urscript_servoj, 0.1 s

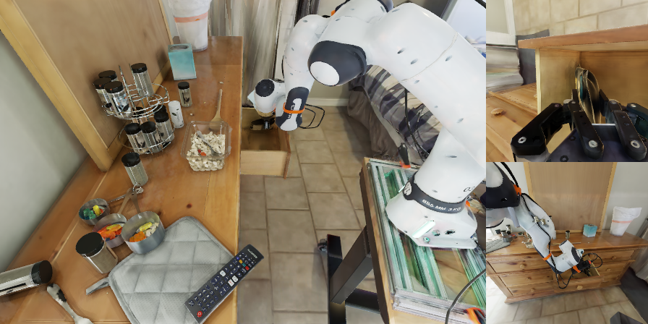R joints -9 60 -35 -103 -33 174 0, 509 -492 -156, 1 -60 -80, -17 79 -59, 32. Camera 387 509 507, 17 -71 -69, -97 -24 0
servoj([-0.1519, 1.0411, -0.6189, -1.7998, -0.5844, 3.0417, -0.0076])
rq_move(162)

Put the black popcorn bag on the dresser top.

servoj([-0.1549, 1.0368, -0.6138, -1.8019, -0.5808, 3.0429, -0.0142])
rq_move(163)
